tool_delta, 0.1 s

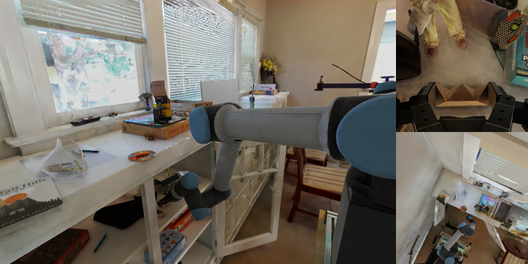R -193 631 870, -51 71 49, 69 1 72, 59. Camera 270, -1 28 96, 100 4 0

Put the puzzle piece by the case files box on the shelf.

R500498502500499500517
